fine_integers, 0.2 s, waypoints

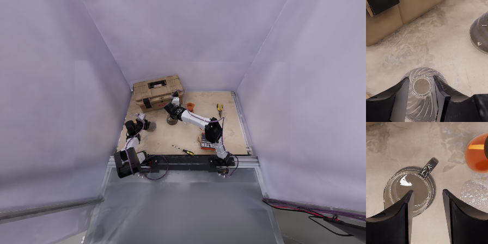R 383 71 136, 77 4 -64, 6 -100 1, 39. L 312 309 102, 88 -34 -32, -36 -93 0, 30. Camera -162 16 961, 48 -1 -88, 0 -100 1
38320,7134,13629,-28324,-914,-13259,3892,31231,30896,10165,23520,-4449,16899,3005

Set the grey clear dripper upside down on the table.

38403,7178,13704,-28289,-975,-13285,3972,30893,31184,9341,23926,-4233,16588,0
